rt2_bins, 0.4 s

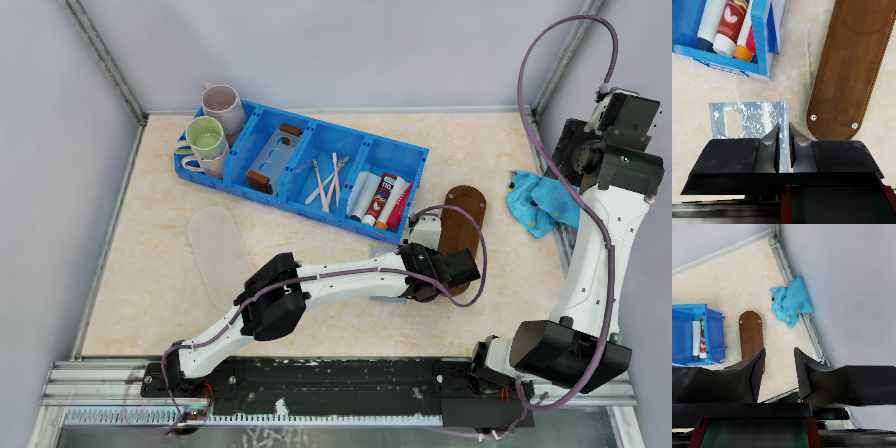R 309 -431 316, 67 -27 -69, -38 -92 0, 47. L 229 -170 63, 69 -4 -72, -8 -100 -2, 11. Camera -159 -26 964, 49 2 -87, 0 -100 -3

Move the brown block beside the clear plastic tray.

0 128 128 128 128 128 128 118 128 128 129 128 128 128 163
